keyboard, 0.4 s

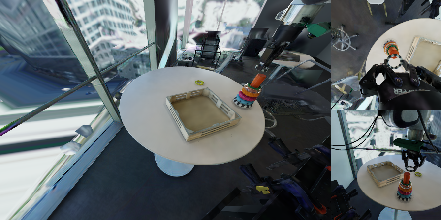R 488 217 511, 0 100 0, -85 0 -53, 59. Camera 446, 1 72 69, 100 -1 0

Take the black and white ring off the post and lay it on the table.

> a23 f2 w41 x40
